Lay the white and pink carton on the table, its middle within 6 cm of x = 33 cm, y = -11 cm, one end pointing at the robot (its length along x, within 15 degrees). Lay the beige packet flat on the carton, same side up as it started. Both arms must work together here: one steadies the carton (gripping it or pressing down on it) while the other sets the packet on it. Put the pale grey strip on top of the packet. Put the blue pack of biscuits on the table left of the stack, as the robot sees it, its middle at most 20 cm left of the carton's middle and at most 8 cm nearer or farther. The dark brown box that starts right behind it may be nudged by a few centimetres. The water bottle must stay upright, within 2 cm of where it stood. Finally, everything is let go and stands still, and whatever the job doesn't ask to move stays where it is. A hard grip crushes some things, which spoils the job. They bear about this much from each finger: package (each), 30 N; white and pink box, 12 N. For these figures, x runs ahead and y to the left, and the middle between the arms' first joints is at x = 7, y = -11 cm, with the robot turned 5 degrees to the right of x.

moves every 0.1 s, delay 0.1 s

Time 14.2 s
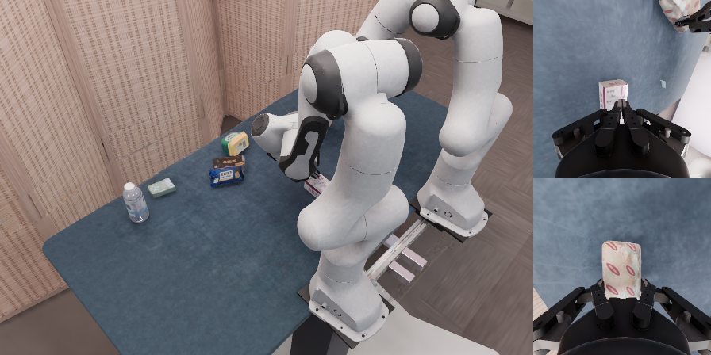C547 R548760562499600501555501416062e614616508 L542752490556579526557441557001e543606417

R547479438499458499500 L505517509502503494499
R550480436500455500500 L506511508501502496499
R549481437500454501500 L505508506501502497499
R549481438501454502500 L505508504500501497499
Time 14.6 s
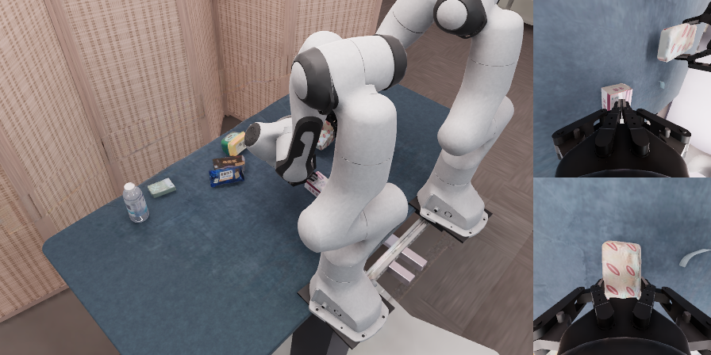C547 R561756543502600498586497449062e624609497 L542755492559576526556438555001e540608422

R548480439501454502500 L505508503
R545480440502453502500 L505508503
R541480439502453503500 L505508503
R524481437502453503500 L504508503
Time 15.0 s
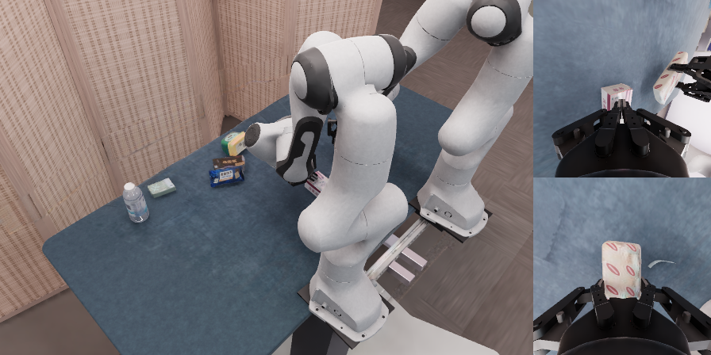C547 R574752525502600498600497496062e635604482 L542755492559576527555438555001e540608422

R509481435502453503500 L504508503
R492482434502453502500 L504508503
R481483433501454502500 L504508503
R476486432500461501500 L504508503
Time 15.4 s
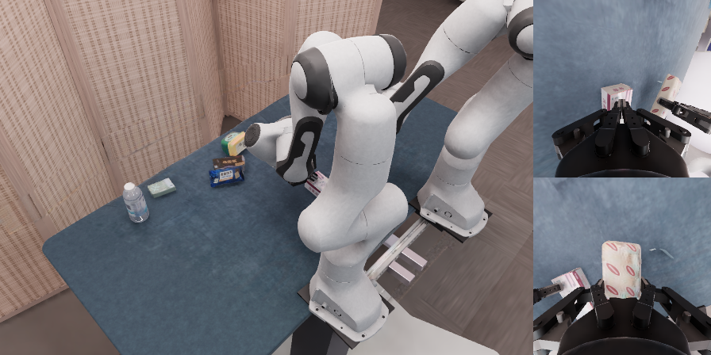C547 R575749505501600501590499543062e647604470 L542755492559576527555438555001e540608422

R475488432499469500500 L504508503
R477493436499480499500 L504508503
R477496440498489499500 L504508503
R472501451498496499500 L504508503
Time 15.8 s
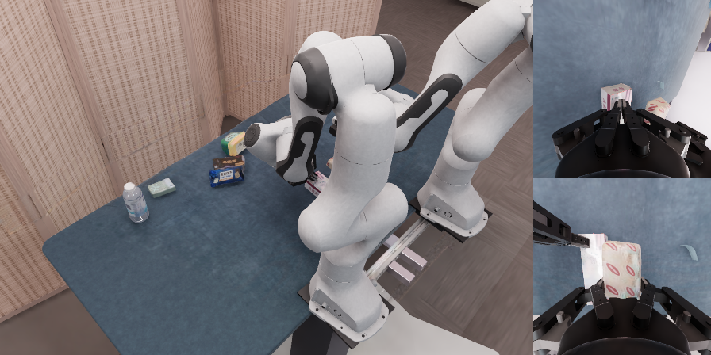C547 R569747486499600502575499567062e651604468 L542755492559576527555438555001e540608422

R467506459 L504508503
R467512469497502498500 L504508503
R468518475497503498500 L504508503
R475522484497503498500 L504508503
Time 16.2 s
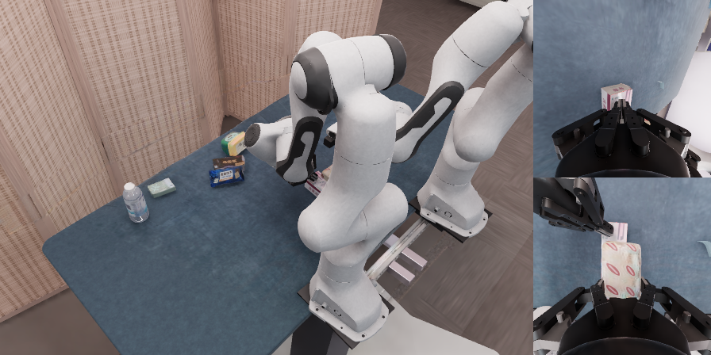C547 R563748477499600502573499568062e646604468 L542755492559576527555438555001e540608422

R481524490498503498500 L505508503
R485522494498502499500 L504508503
R486519496498502499500 L504508503
R487514496498502500500 L504508503
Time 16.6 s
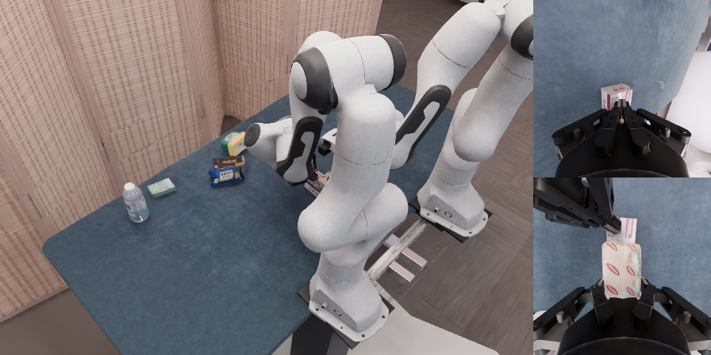C547 R562753475500600501573499568062e637604471 L542755492559576527555438555001e540608422

R487510496498503500500 L504508503
R487506496 L504508503
R488504496 L504508503
R488503496 L504508503
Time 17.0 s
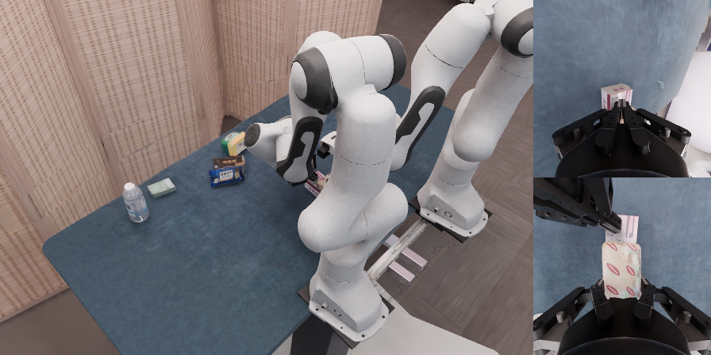C547 R561755475501600501574499568062e634604472 L542755492559576527555438555001e540608422

R488504496 L504508503
R488504496 L504508503
R490504496 L504508503
R493503497 L504508503
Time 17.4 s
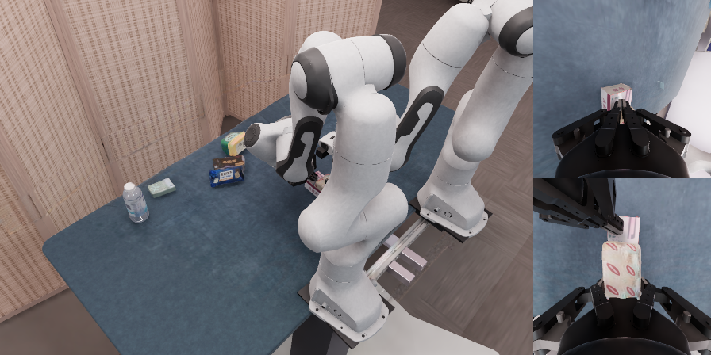C547 R560755475500600501575499567062e632604473 L542755492559576527555438555001e540608422

R496503497 L504508503
R498503498 L504508503
R499503498 L504508503
R499503498 L504508503
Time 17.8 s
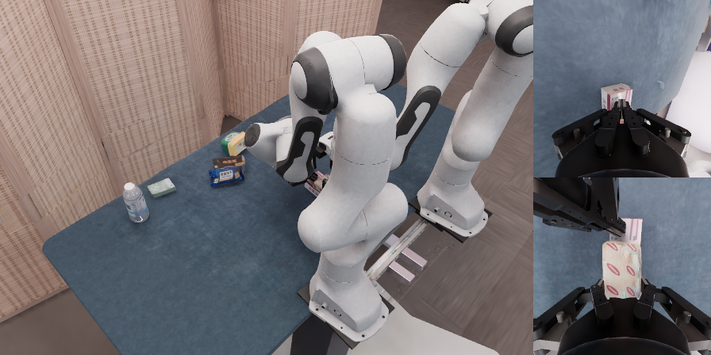C547 R559755475500600500575500566062e631605473 L542755492559576527555438555001e540608422

R499502498 L504508503
R499502498 L504508503
R499502498 L504508503
R499502498 L504508503
R499503498 L504508503
R499503498 L504508503
R499503498 L504508503
R499502498500499500523 L504508503
R499502498500499500523 L504508503
R500502498500499500520 L504508503
R502501499500500499512 L504508503
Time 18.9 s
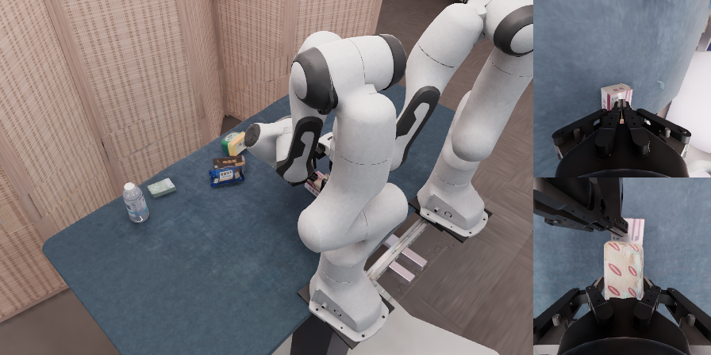C547 R558756474500600500575500567083e630605474 L542755492559576527555438555001e540608422

R502495501 L504508503
R502489502 L504508503
R502477503 L504508503
R504465505 L504508503
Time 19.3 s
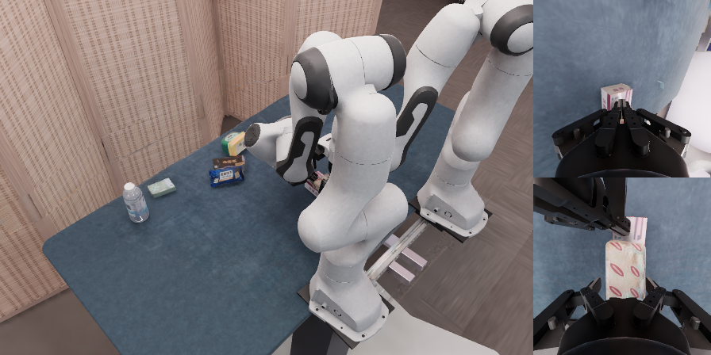C547 R557756474500600499575500566085e631605473 L542755492559576527555438555001e540608422

R510459519501495500500 L504506503
R514456532501490500500 L504505503
R524463553500483500500 L504497503500502498499
R533471569499478500500 L503490503
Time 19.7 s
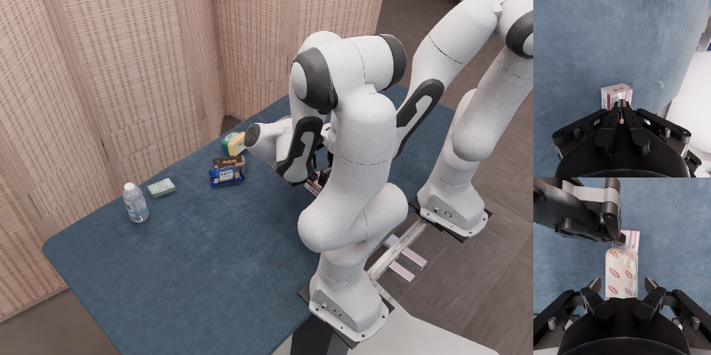C547 R557747482500600501571500571085e639604472 L542755492559576527555438555001e540608422

R545481577499475499500 L493482503504507503499
R554487579499473499500 L482475503508512507499
R561493574499472499500 L464474503514521514499
R565496568499472499500 L449475502518528520499
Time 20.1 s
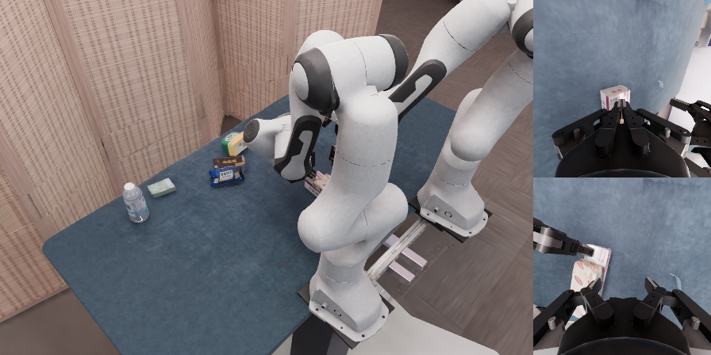C547 R567744507500600500552500585085e647603473 L538752493557578526564438546001e540607420

R569505558498472499500 L438480501520532524499
R571513551498471499500 L435484501520535525499
R566519540498474500500 L434488501519537526499
R559523532498476501500 L434492501517539527499
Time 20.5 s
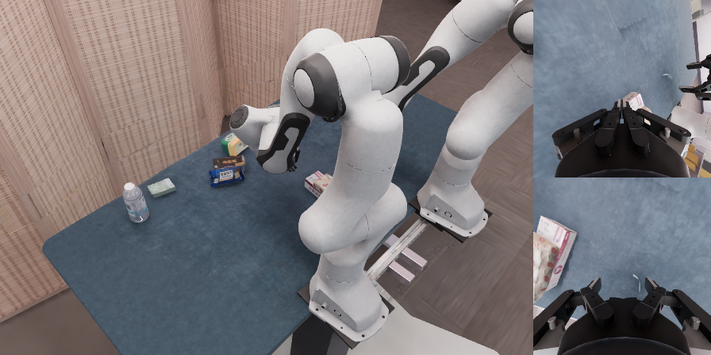C547 R587747528503600500528500596085e650603476 L519747494544585527587452509001e540606416

R541519518499482502500 L434495502515540527499
R525514508499487501500 L435497503514540527499
R511507499499492501500 L434500504512541527499
R504503495499494501500 L433503504510541527499
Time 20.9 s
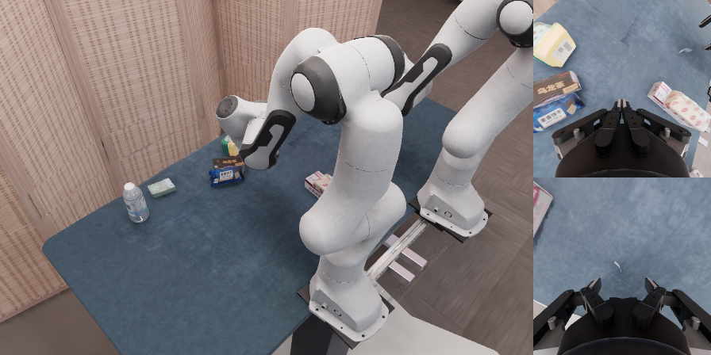C547 R597752534503600499516500599085e650603479 L499745495529591528593480468001e537607416

R502500494499496502500 L432505504507542527499
R501499495499496502500 L431506505505542527499
R501499495499497502500 L431508505504543527499
R501499494500497502500 L430509506502543527499
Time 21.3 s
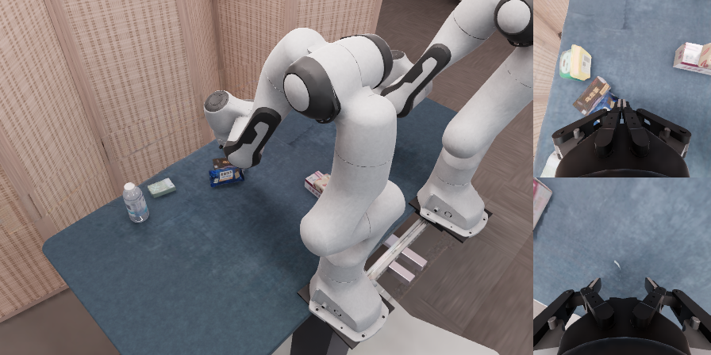C547 R598752534503600499514501599085e649603480 L479745496513595527573509432001e533609419

R500499494 L432510506500542526499
R500499494 L434510507499541525499
R499498495 L447509507498533520499
R499497497 L458508506498526515499
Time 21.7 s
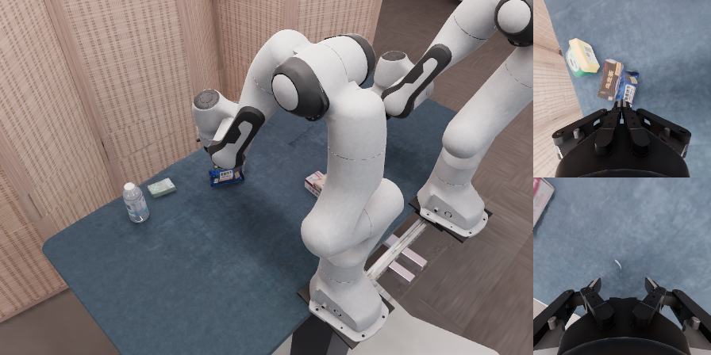C547 R598752533502600499512501599085e650603479 L460747497499597526537525410001e528612424

R499497498 L475506505498516509499
R500498499 L486503505499509505499
L493501504499505503499
L496500503499504502499
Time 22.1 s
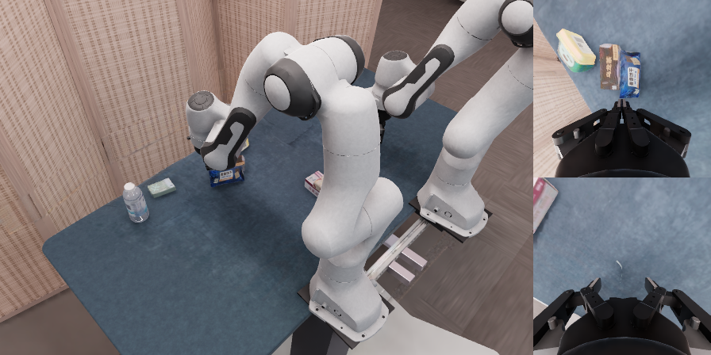C547 R598751533501600500512500599085e651603478 L454748497495597525525526407001e525614427

R501502499 L497500503499503501499
R501502499 L497500503
L498500503
L499500502
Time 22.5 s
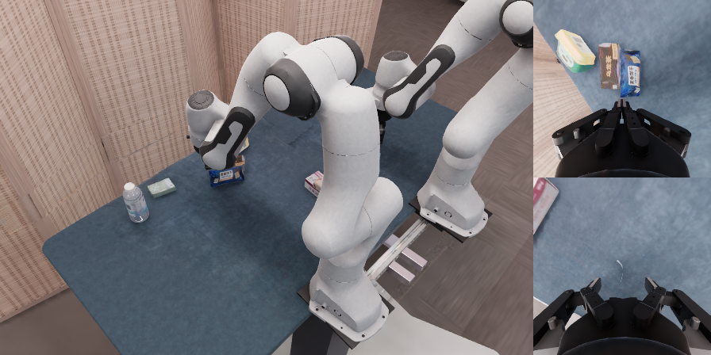C547 R598752532501600499512501599085e651603478 L454748498494597525522526406001e524614427

hold
hold
hold
hold
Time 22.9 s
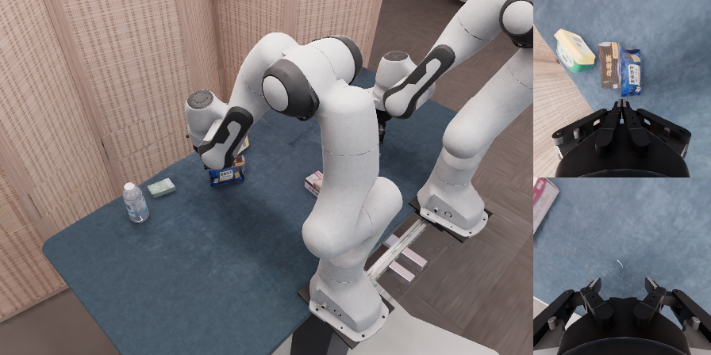C547 R598752532501600499512501599085e651603478 L453748498494597525521526406001e524614427

hold
R499505501499500499460 L501501500500499500540
R498509501499499499460 L501502499500499500540
R496518500500498500460 L502504499500499500540
R494525500500498500462 L502507498500499500540
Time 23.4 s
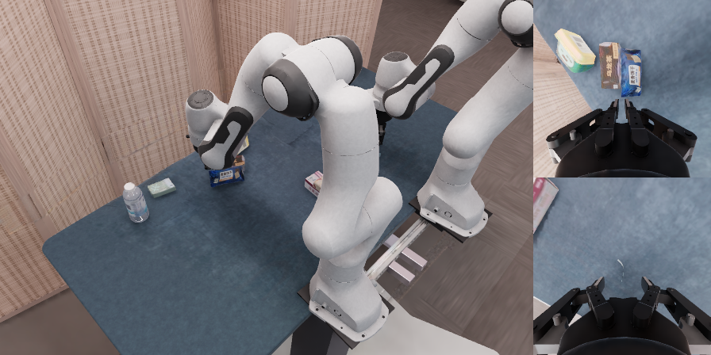C547 R598753532501600499512501599063e649603480 L454749498495597525522525406022e524614427

R495530500500498500471 L502509497500499500540
R498533500500498499480 L502511497500499500540
R499529502500498499490 L501512497501498501534
R499524503 L501512498501498501526
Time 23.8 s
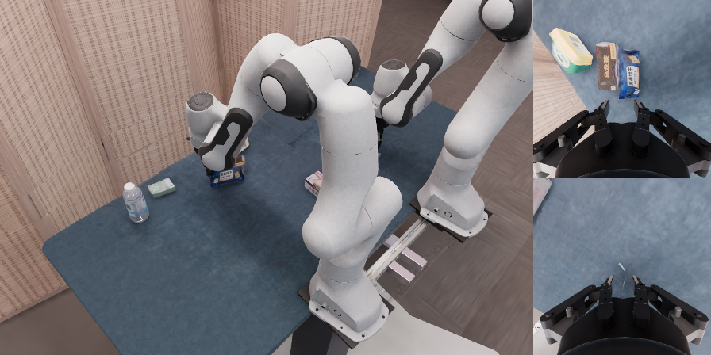C547 R597761531500600499511501599034e641604487 L454751497495597524523524406056e523615428

R498515505 L501517498501498501517
R497509506 L501520498501498501509
R497504506 L501525499
R497502505 L500529499
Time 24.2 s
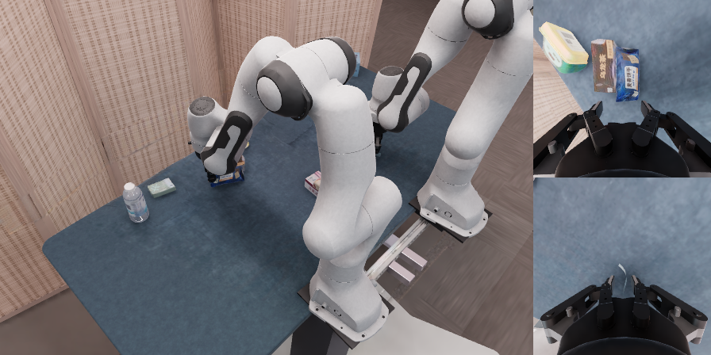C547 R598764531501600498511501599034e635605491 L455756497495597523525524406074e521617430

R497501504 L502527500
R497501503 L503524501
R498501503 L506516503
R499502502 L509508505502501502500
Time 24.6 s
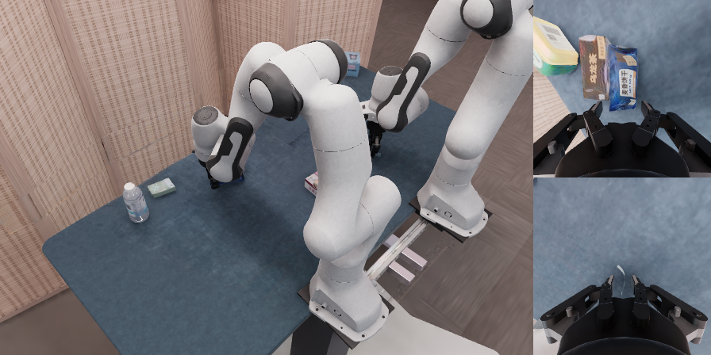C547 R597764532501600499510501599034e634605491 L457764497495597523526523406074e518620433

L511503505502502502500
L514500504502502502500
L512499501
L510499498
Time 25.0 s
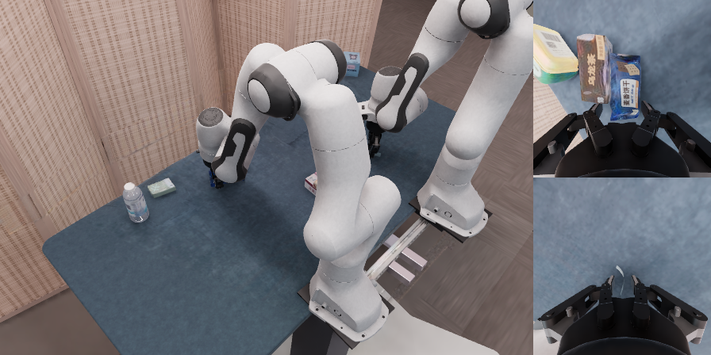C547 R597765532501600499510501600034e633605492 L460765500495597524525524406074e518621435

L507499496
L505498495
L504498495
L503498495
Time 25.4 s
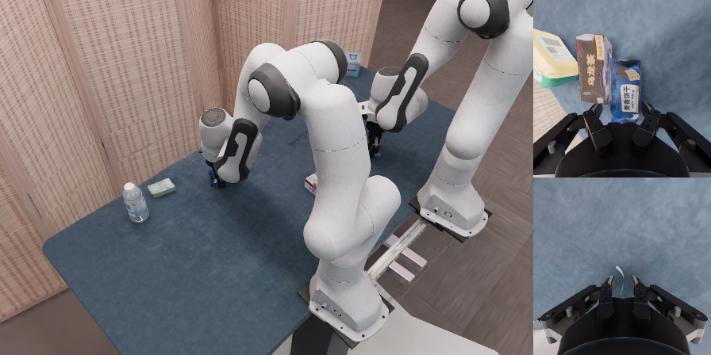C547 R597765532501600499510501600034e633605492 L461765500495597524525525406074e518621435

L503498495
L503498495
L503498496
L503497497
L502496498
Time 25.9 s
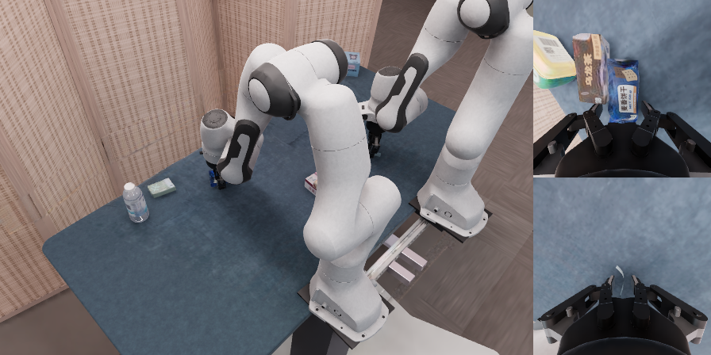C547 R597765532501600499510501600034e633605492 L462766499494597525524525406074e518621435

L501496499
L500497499
L499498499
hold
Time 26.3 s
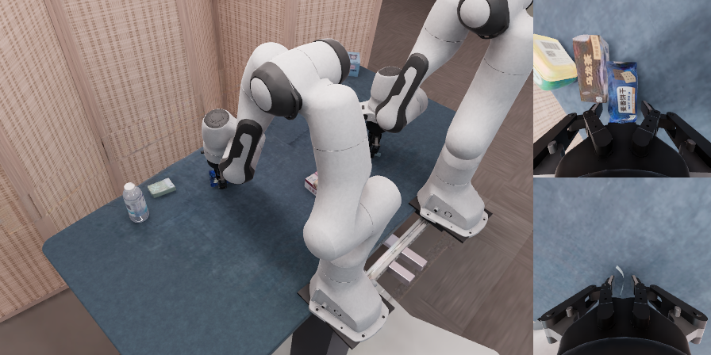C547 R597765532501600499510501600034e633605492 L462764499494597525523526406074e519620434

hold
hold
hold
hold
hold
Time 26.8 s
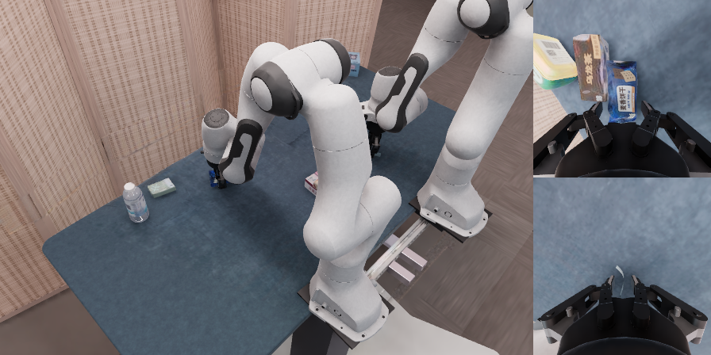C547 R597765532501600499510501600034e633605492 L462764498494597525524526406074e519620434

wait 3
R500499500500500500467 L500501501500500499473
R500499500500500500467 L500501501500500499473
R500499500500500500470 L500501501500500499477
R500499499500500500479 L500501501500500499486
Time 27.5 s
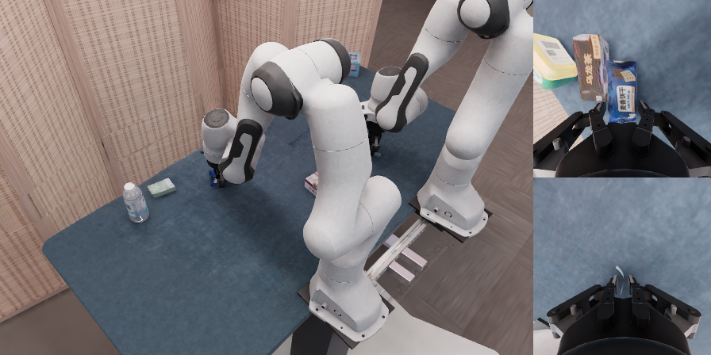C547 R597765532501600499510501600016e633605492 L462764498494597525524526406057e519620434

R500499499500500500489 L499501501500500500495
hold
R501496499 L499498501
R501493499 L498494501
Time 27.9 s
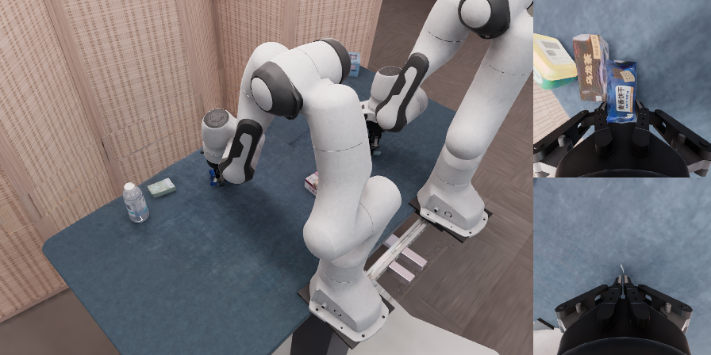C547 R597764532501600499510501600003e635605491 L462764498494597525524526406047e519620434

R497481495499502499497 L497485500
R494470491499504499497 L495475500
R481455483499508499497 L494464500
R468444476500511500497 L494457499
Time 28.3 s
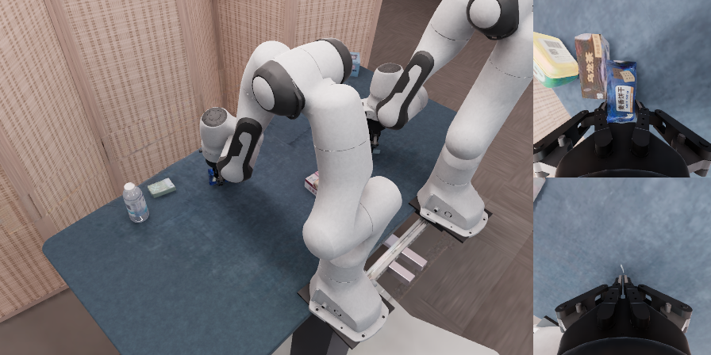C547 R594759531501600498512501599003e641604486 L461761498494597525523525406047e521618433

R457439466501514500497 L505458493499499500500
R451439459501517500497 L516462486497498499500
R449452448501518500497 L539473472494498498500
R449466440500519499497 L558482461492498498500
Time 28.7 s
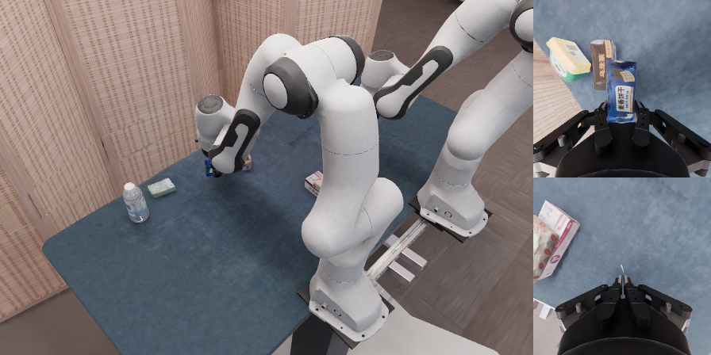C547 R580742520499600500526500597003e654604474 L462751497495597523523523406047e527613426

R452482432500519498497 L572489453491499498500
R454493427499519497497 L578491449491499498500
R460499422499519497497 L567491455493498498500
R464502419498519497497 L554491463494498499500
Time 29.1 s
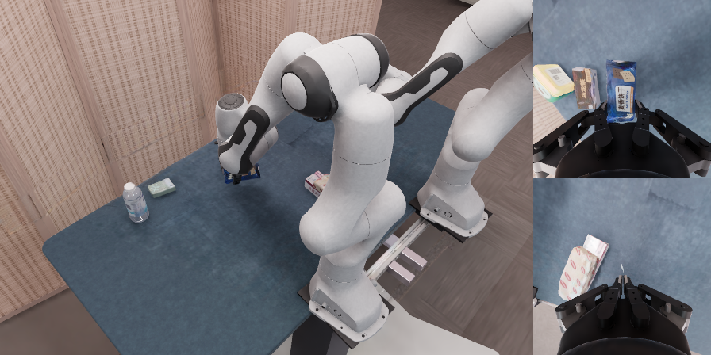C547 R566737500497600501542500591003e657604470 L481750485499599513523513404047e535608418

R472507426498517497497 L533491475497498500500
R477511434498515497497 L518492485
R484517455498511497497 L509493492
R488522472498508497497 L505495496
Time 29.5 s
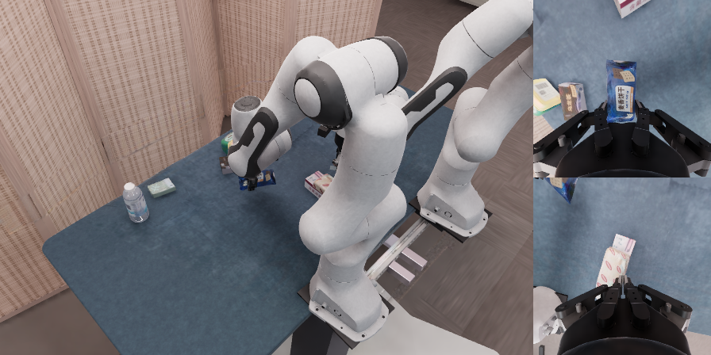C547 R559738479498600501554500584003e653604469 L489749480500599511524510403047e539605411

R491524486498506498497 L504496497
R493524492498505498497 L503497497
R494520495499503498497 L502498498
R494515496 L501498499
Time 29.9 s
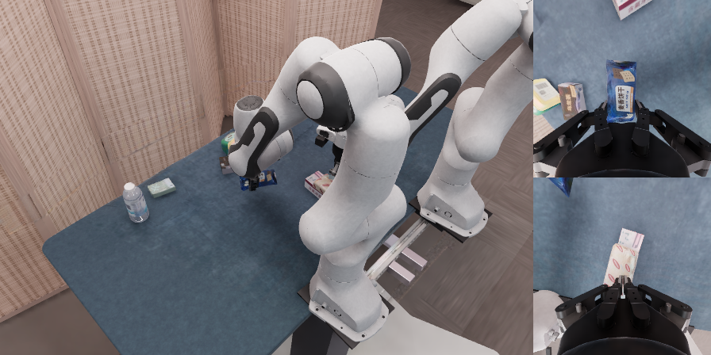C547 R559743477499600500556500583003e647604470 L490748479499599510525510404047e540605409

R493510496
R493507497
R493505498
R494505499
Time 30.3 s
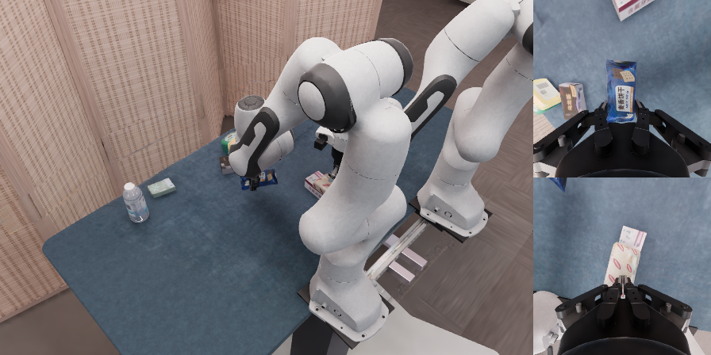C547 R559744476500600500556500583003e644604471 L490748479498599510525511404047e540605408

R494505499
R495505499
R497504500
R498503500
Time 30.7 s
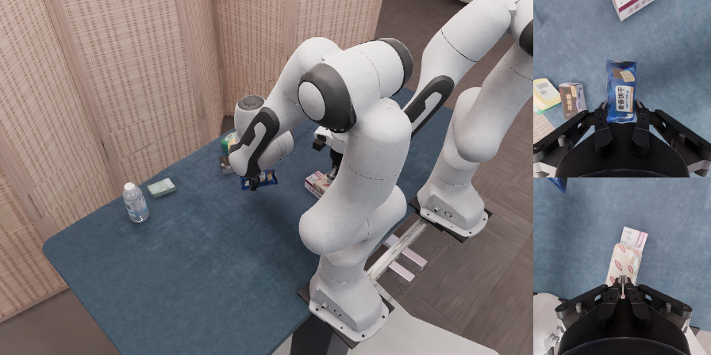C547 R557745476500600500557500582003e643604471 L490748479498599510525511404047e540605408

hold
hold
hold
R501498501
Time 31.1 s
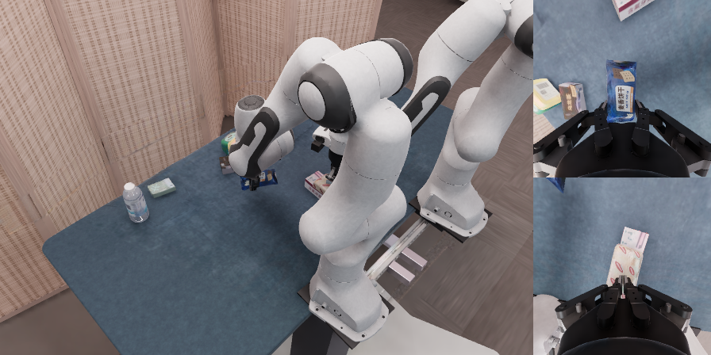C547 R557746476501600500558500582003e641604471 L490748479498599510525511404047e540605408

R501498501
R501498501
R501498501
R501498501
R501498501
R501498501
R501498501500500501535 L507503495499500500500
R502499500500500500535 L515506490498500500500
R502499500500500500532 L534511476495500499500
R503500500500500500524 L551515464493500498500
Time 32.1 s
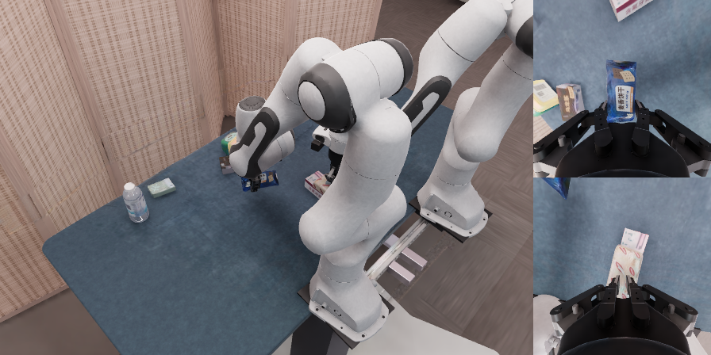C547 R557745476500600500558500582024e642604471 L493750477499600508524508403047e541605408

R503497500500500500515 L563516455492499498500
R503493500500500500506 L568515450491499498500
R506482504 L557516458493499498500
R510471508 L544517466496499499500
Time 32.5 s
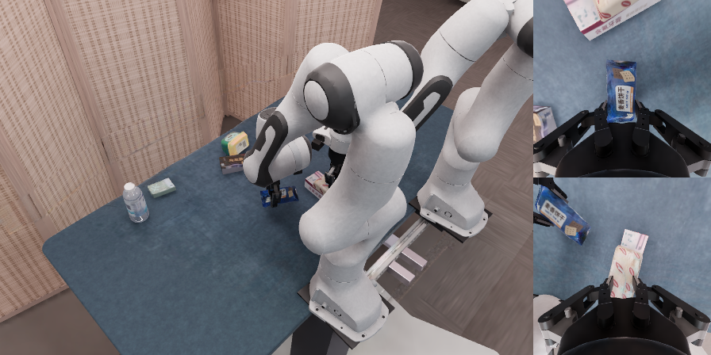C547 R556744476499600501558500582038e645604470 L511757464502600497524497403047e544604406

R521461523 L526519480
R531454536 L514521491
R541453547 L507519498
R547454553 L504517501
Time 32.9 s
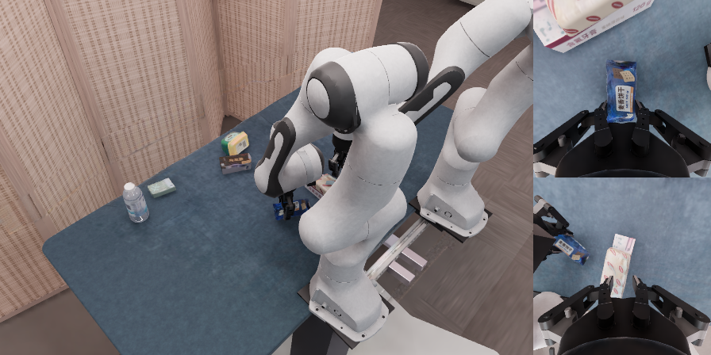C547 R561733485500600501559499581038e658605468 L517762459503600495524495403047e544604407

R543463545 L503512503
R536472534 L503508504
R524484517 L502505505
R515493506 L502503506
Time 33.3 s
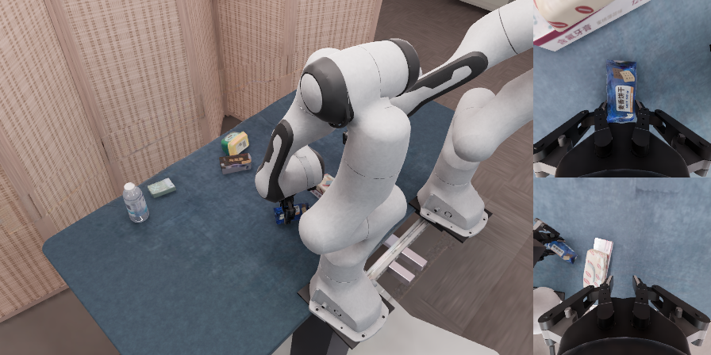C547 R571723498499600501560500580038e673609463 L517764458503600495524494403047e543605410

R509498500499498498500 L502502506
R506501499498498498500 L502502506
R504501499 L502502504
L501501503
